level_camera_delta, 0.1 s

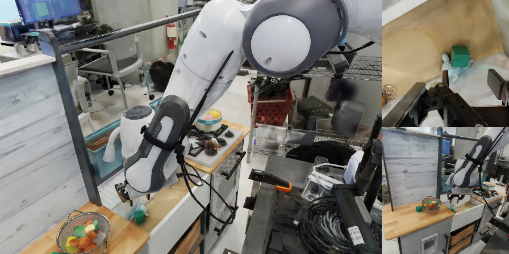R -163 625 625, -9 98 15, -86 0 -51, 53. Camera 635, 0 50 87, 100 0 0

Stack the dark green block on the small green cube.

R496532503506504502500
